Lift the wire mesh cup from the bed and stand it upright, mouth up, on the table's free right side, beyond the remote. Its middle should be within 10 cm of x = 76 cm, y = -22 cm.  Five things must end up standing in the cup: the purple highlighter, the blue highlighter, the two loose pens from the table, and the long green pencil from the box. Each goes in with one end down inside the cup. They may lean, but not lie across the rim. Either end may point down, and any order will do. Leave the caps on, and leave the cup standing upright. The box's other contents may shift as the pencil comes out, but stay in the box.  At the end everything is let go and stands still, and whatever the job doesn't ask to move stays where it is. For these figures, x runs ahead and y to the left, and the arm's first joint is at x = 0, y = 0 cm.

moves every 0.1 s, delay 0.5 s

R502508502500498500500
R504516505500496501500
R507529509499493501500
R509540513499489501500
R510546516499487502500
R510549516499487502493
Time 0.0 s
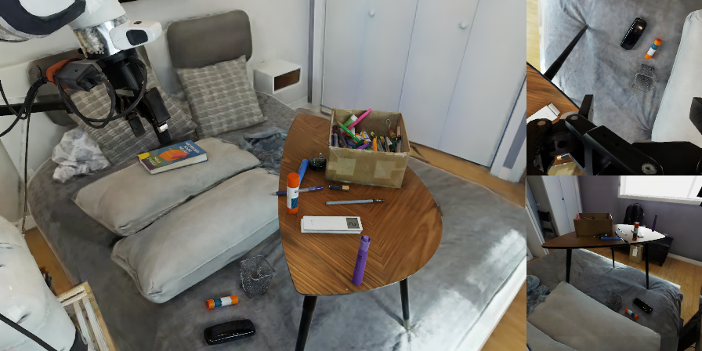C536 R445590402522598496426519565084e355542314

R511549516499486502493
R511549516500486502495
R508537512500489501500
R508537512500489501500
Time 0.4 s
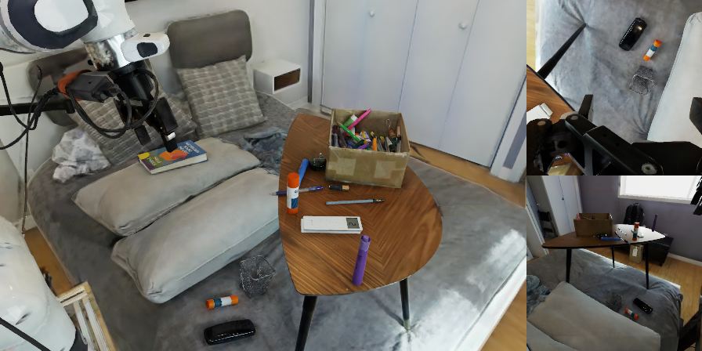C536 R447597404521598496423519561084e357540315

R509538513500488501500
R510542514500487501500
R509535511500489501500
R510537511499489501494
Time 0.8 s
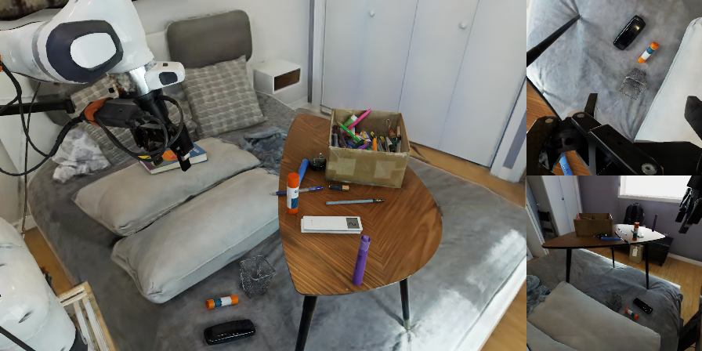C536 R450611409519598497416518551077e362537318

R511538512499488501494
R512543514499487501495
R510536511500489501500
R510538512499489501500
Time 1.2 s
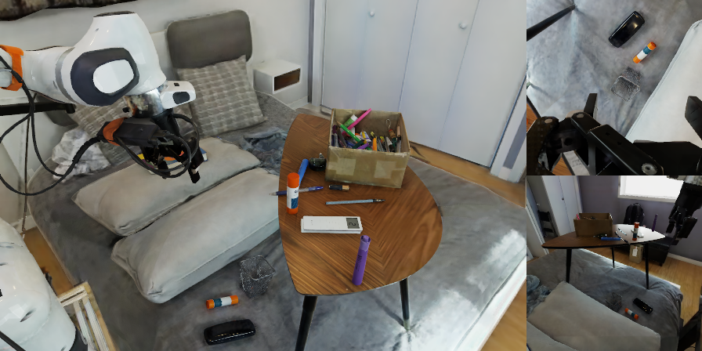C536 R452622413518598498411517542078e367534322

R510539513499488501500
R511543515499487501500
R509535512500489501500
R510537512500489501494
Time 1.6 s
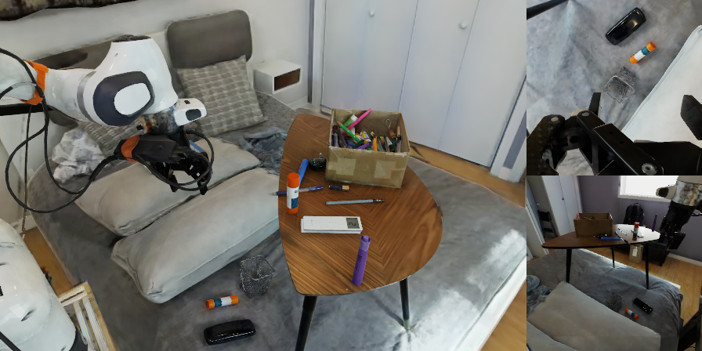C536 R455633416517599499407516533071e374530327

R511539513500488501494
R512543514499487501495
R510536512499489501500
R511537513499489501500
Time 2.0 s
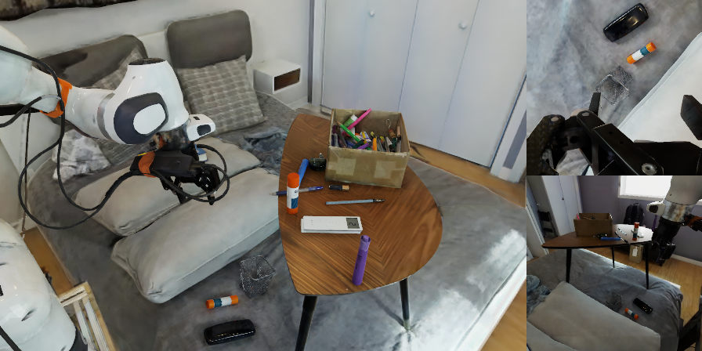C536 R457645420515599499404515524071e382528335

R514538515499488501500
R516541517499487501500
R515534514500489501500
R516537515500489502495
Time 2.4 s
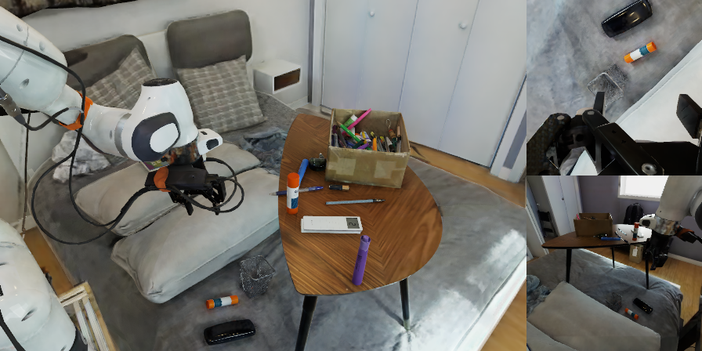C536 R459656423514599500402514514065e391527343

R518539515500488501495
R519543517499487501495
R516535514499490501500
R516538515499490501500
